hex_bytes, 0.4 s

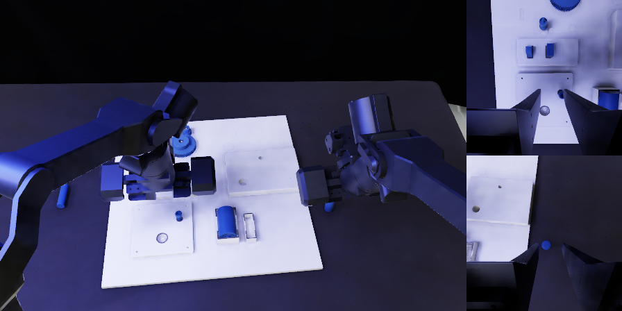R 193 626 463, -9 87 49, 98 0 18, 31. L -124 634 449, -2 97 25, 100 0 8, 30. Camera 713, 0 76 65, 100 0 0

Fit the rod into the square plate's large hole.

7CE7D387E800800800A3998E2978858128117F4A43
